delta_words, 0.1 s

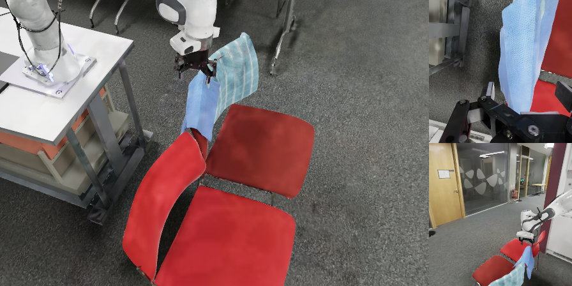R -68 839 898, -11 99 2, 99 11 -12, 85. Camera 1705, 0 80 60, 100 0 0

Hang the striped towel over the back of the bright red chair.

R right 14 down 2 away 40 tipnear 1 cw 5 tipright 3 close 15
